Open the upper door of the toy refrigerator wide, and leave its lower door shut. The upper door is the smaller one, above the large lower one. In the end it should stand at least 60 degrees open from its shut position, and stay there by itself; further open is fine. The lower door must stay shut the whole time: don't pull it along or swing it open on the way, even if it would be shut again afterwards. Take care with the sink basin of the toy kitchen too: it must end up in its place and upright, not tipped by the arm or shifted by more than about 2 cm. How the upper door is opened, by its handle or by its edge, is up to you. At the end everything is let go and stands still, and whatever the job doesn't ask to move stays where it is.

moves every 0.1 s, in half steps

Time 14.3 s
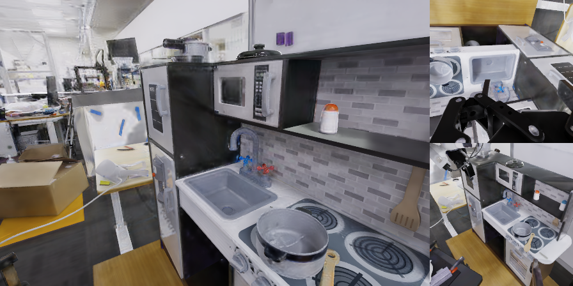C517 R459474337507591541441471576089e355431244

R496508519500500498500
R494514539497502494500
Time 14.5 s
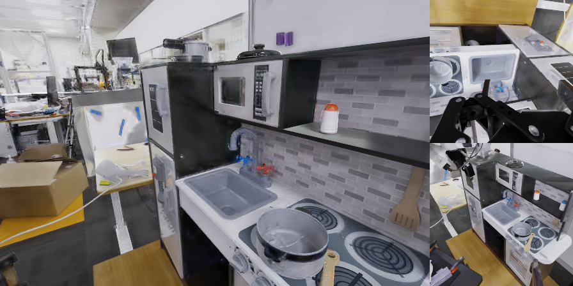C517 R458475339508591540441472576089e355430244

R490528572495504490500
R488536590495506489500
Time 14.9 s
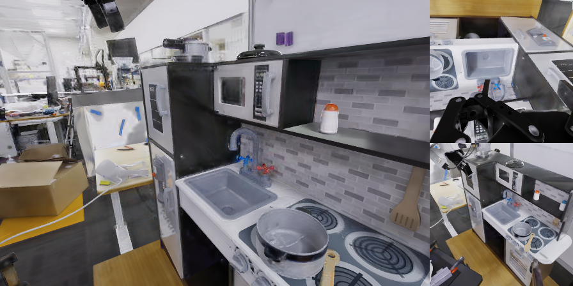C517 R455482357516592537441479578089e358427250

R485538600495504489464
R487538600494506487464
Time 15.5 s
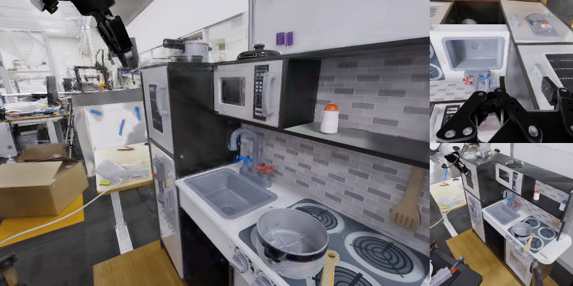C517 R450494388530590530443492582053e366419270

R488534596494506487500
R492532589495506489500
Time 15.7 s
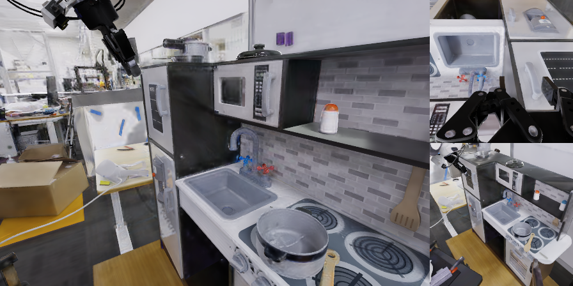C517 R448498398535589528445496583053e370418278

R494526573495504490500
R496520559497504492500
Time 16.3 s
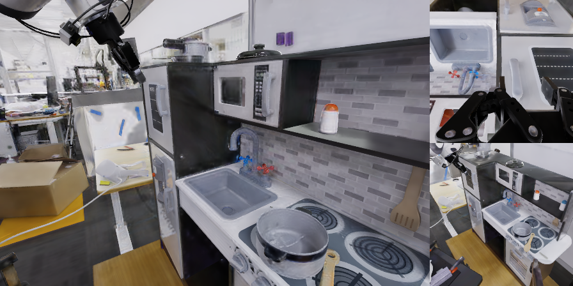C517 R447502409539588525446500584053e376417287

hold
hold
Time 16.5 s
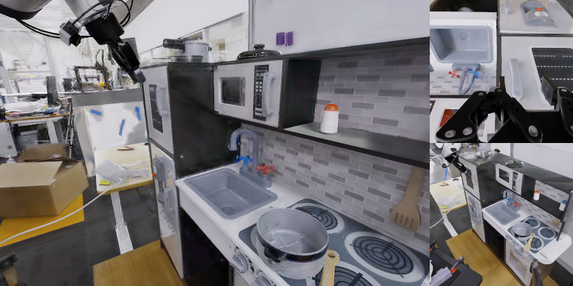C517 R447502409539588525446500584053e376417287

hold
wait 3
R513516507
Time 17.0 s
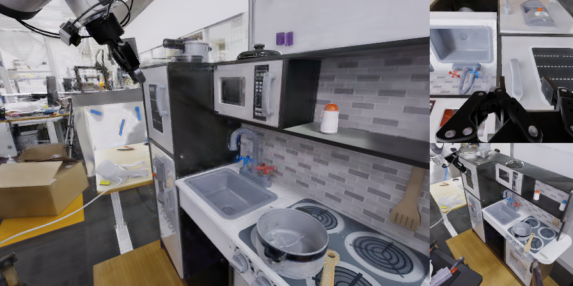C517 R447502409539588525446500584053e376417288

R524530515500502498500
R535546526502502500493
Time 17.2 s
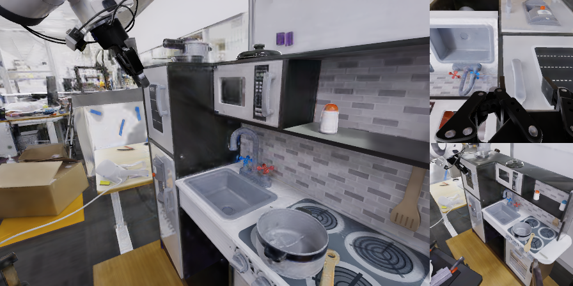C517 R450506411540588525447501585053e379417290

R537548528502500500493
R535540522500498500487
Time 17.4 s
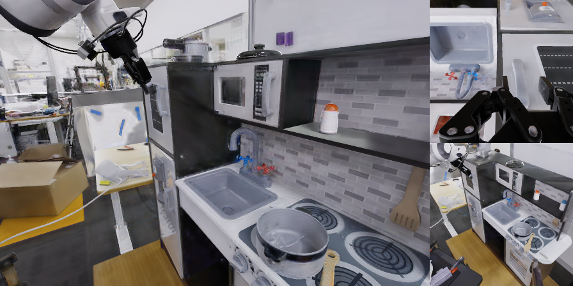C517 R454511413540588525446500584045e384418294

R528534519500500498493
R518522516500500500489
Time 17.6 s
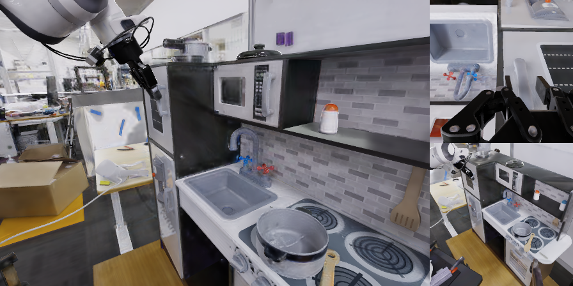C517 R456514415540588525446501584039e387418297

R513514511502500500495
R507506505502500500461
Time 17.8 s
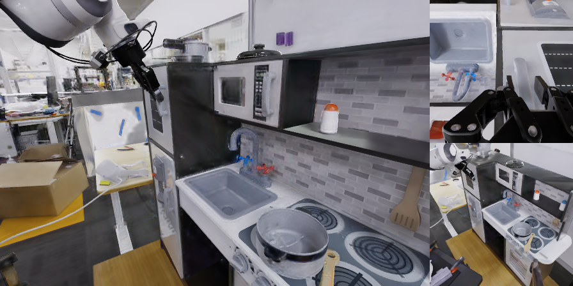C517 R458515416540588525447500585034e389418298

R502502502500500500465
R498502500500500500466
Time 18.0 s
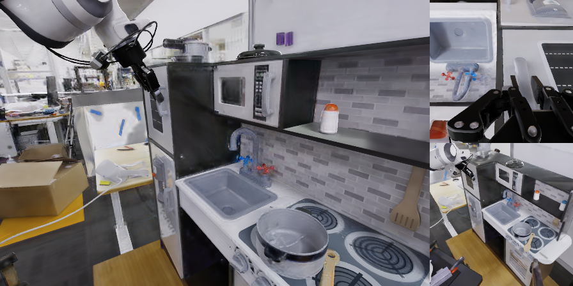C517 R458515416540588525447500585021e389418298

R500500500500500500475
R500502500500500500482
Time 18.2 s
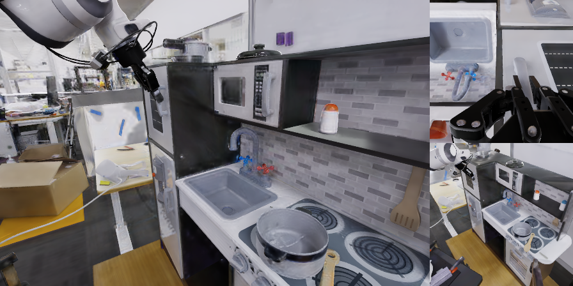C517 R458515416540588525447500585018e389419298

R500502500500500500482
R487502493500506500482
R474502487500514502490
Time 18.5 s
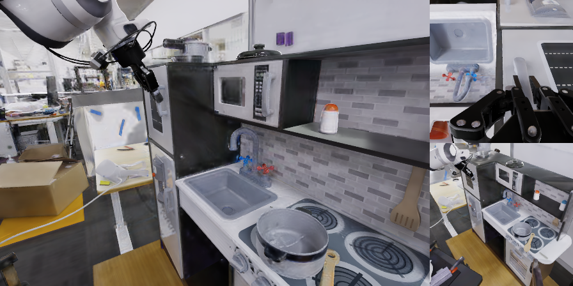C517 R457515416541588524449500586018e388418298

R449502479498524502490
R437502475498530502490
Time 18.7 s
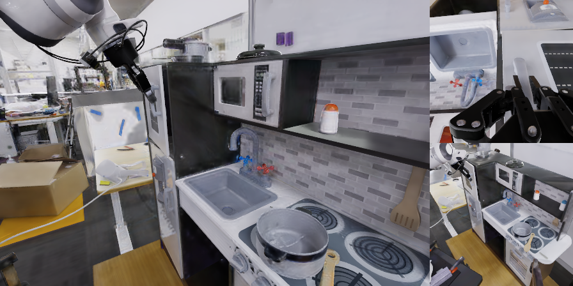C517 R451515413542589520458500591018e385418297

R423502476498534502490
R417502481498536502490
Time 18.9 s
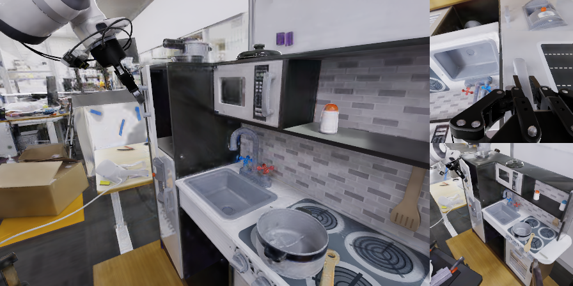C517 R443515411544589514470500595018e382418295

R414502487498538504490
R415502493498540504490
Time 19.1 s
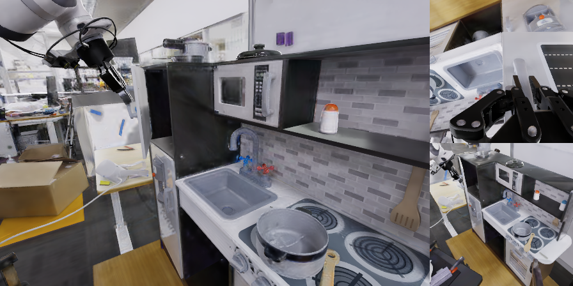C517 R434515410544589507484500599018e380418295

R416502501498538504490
R414502505498538504490
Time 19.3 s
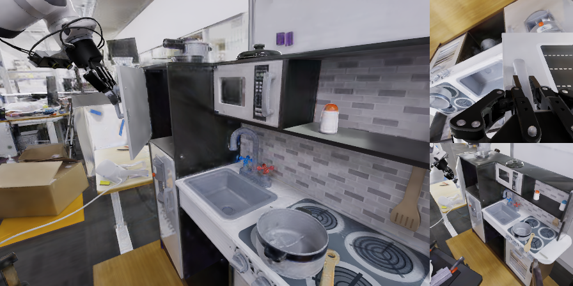C517 R426515410544590501498500600018e380418297

R415502513500538504490
R416502519500538504490
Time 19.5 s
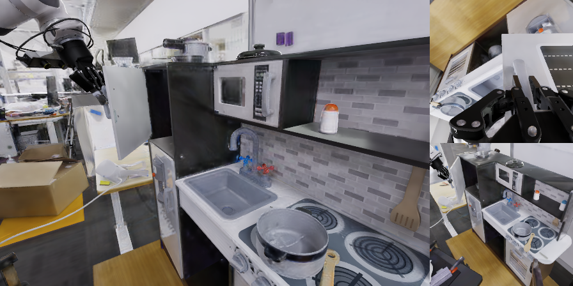C517 R417515411543590495512500599018e381419300

R416502525501540506490
R421502531501540506490
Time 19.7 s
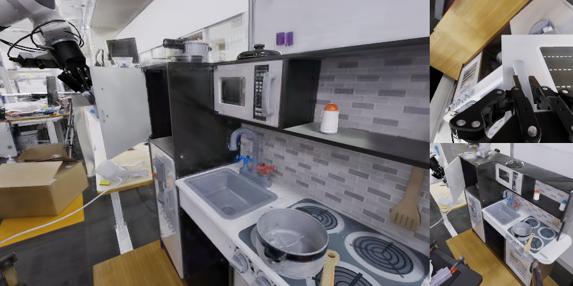C517 R408515413540591489526500596018e384420305

R424502539500540504490
R424502543500538504490
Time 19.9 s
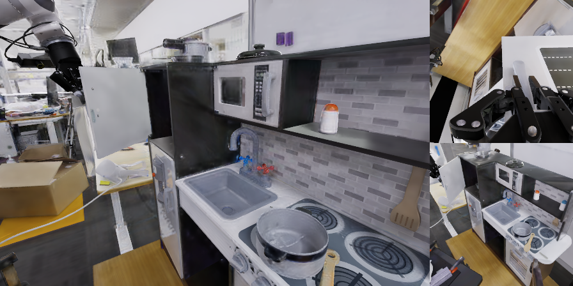C517 R400515417537591484540500592018e387422312

R429502550500538504490
R431502554500538504490
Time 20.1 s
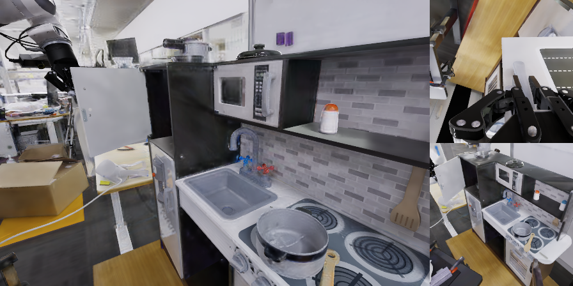C517 R393515422533592479553500585018e389426320

R443502552500536504490
R453502549500530502490
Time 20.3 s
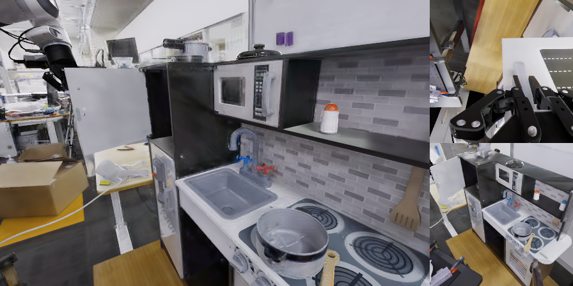C517 R387515427530592476563500578018e390431327

R472502535500520502490
R483502526500512502490
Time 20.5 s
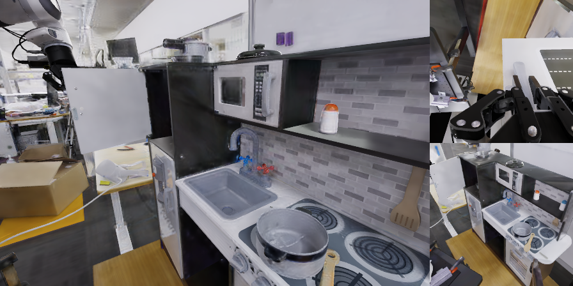C517 R384515430528592474568500573018e390434332

R495502513500504502531
R499502508500500502531
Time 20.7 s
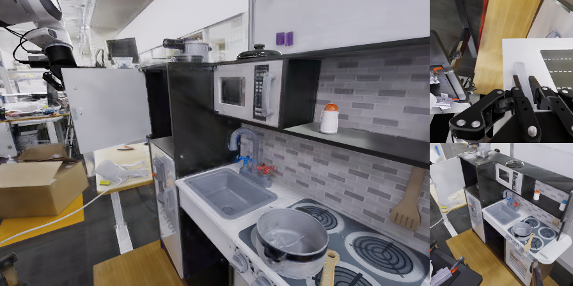C517 R383515431527592473569500572022e390435333

R503502506500498500531
R498500502500500500523
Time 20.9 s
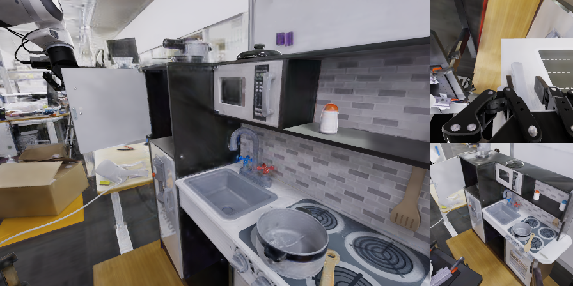C517 R384516431527592473569500572040e390435333

R496500500500500500514
R498500500500500502505
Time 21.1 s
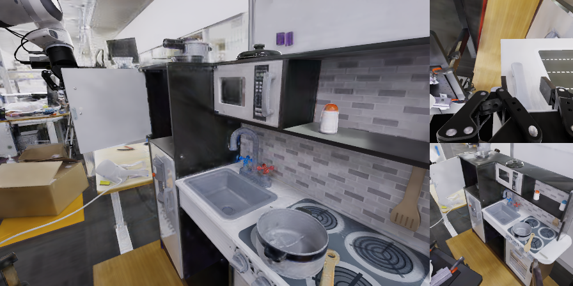C517 R384516431527592473569500572049e390435333

hold
hold
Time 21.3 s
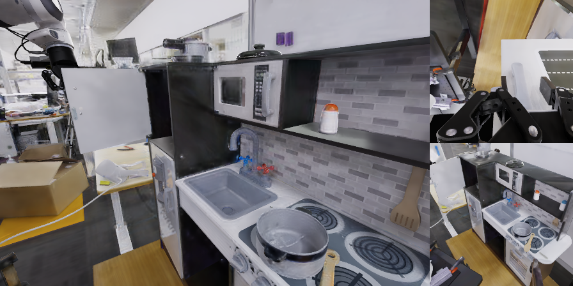C517 R384516431527593473569501572049e390435333

hold
hold
R492482505500500500540
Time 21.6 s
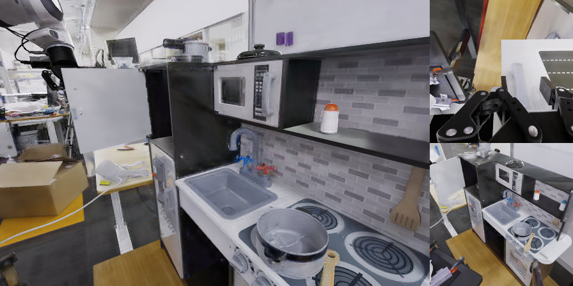C517 R383515431527593474569501572050e390435333

R487466511500500500540
R480440518500500500538
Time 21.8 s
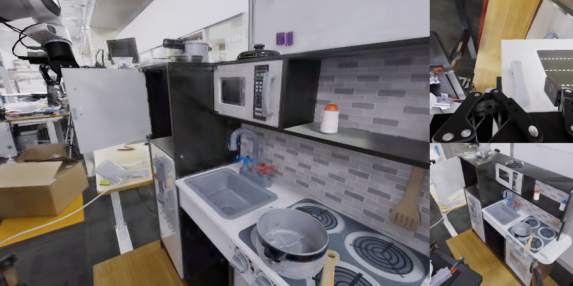C517 R382511433527593474569500572065e389436334

R478430521498500500528
R482424520498500500519
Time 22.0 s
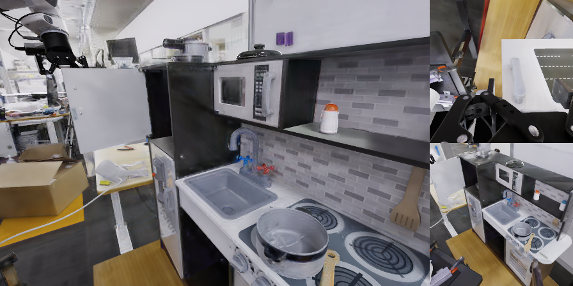C517 R379503435527593474569501572083e387438336

R486424518498500498510
R491442513
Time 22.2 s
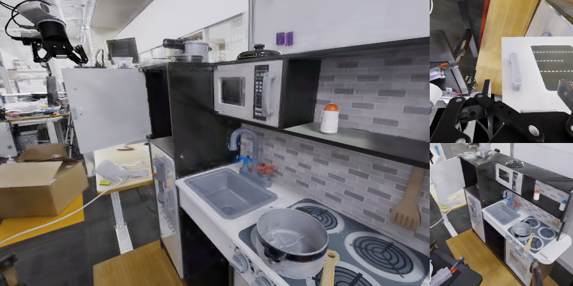C517 R378495436527593474569501572089e385440339

R495456509
R499482506
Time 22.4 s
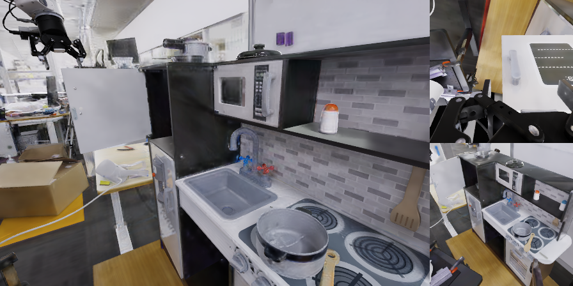C517 R377492437527593473569501572089e383441341

R502494504
R502504502
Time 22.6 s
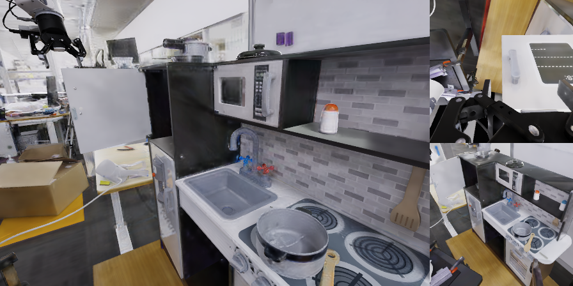C517 R377491437527593473569501572089e383442341

R504502502
hold
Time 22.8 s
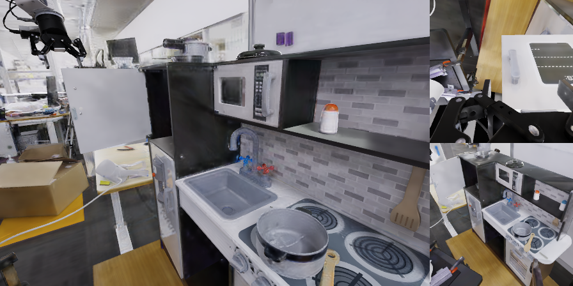C517 R377492437527592473569501572089e383442341

hold
hold
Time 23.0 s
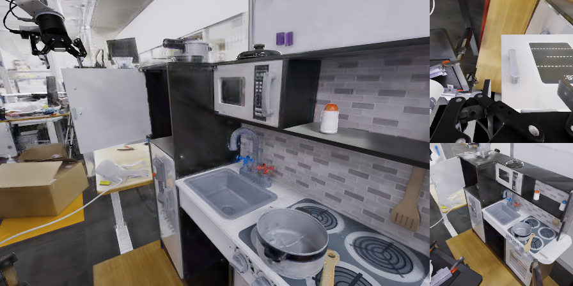C517 R377492437527592473569501572089e383442341

hold
hold
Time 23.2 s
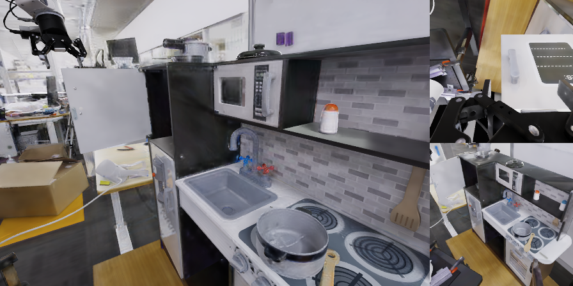C517 R377492437527592473569501572089e383442341

hold
hold
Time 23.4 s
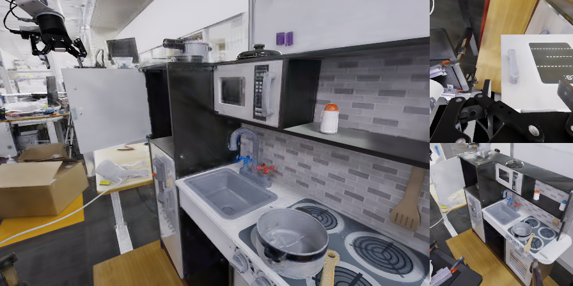C517 R377492437527592473569501572089e383442341

hold
hold
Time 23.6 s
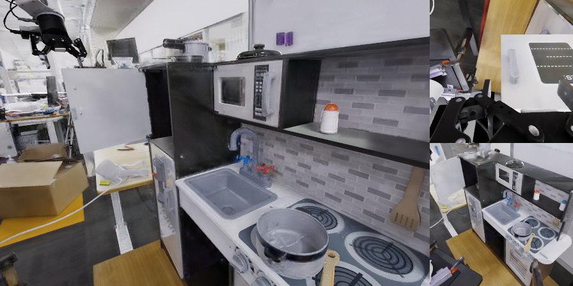C517 R377492437527592473569501572089e383442341

hold
hold
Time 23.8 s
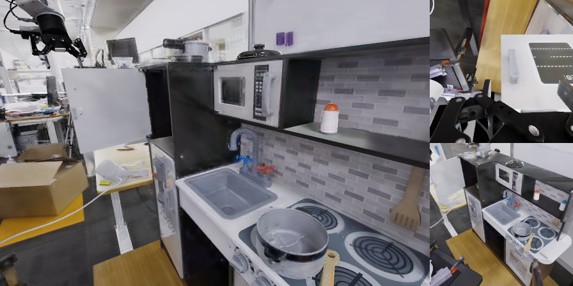C517 R377492437527592473569501572089e383442341

done
